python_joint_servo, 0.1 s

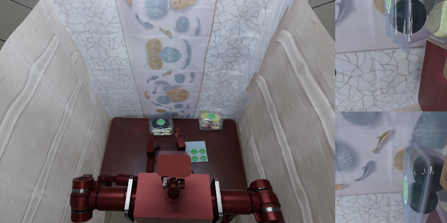R joints -100 108 59 -89 50 -18 17, 470 -23 189, 98 22 -1, -1 -1 -100, 73. L joints 55 84 3 -101 50 97 1, 415 143 182, 98 3 -20, -20 -1 -98, 73. Camera -130 0 1373, 54 3 -84, 3 -100 -2
right.servo_j([-1.743, 1.889, 1.036, -1.554, 0.876, -0.306, 0.293])
right.gripper.move(0.073)
left.servo_j([0.962, 1.469, 0.048, -1.755, 0.870, 1.688, 0.022])
left.gripper.move(0.073)

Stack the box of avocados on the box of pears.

finish()
